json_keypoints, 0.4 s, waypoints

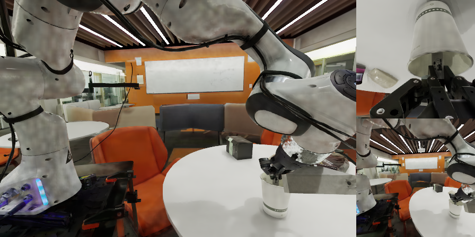R 657 -93 117, 16 63 -76, -97 25 0, 17. Camera 312 -527 385, 13 97 -18, 99 -14 -4
{"arm": {"points": [637.7, -168.3, 208.3, 674.9, -97.6, 116.9, 639.2, -88.5, 116.8]}}

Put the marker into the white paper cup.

{"arm": {"points": [637.4, -169.6, 207.9, 666.4, -97.7, 115.8, 646.8, -92.6, 115.8]}}
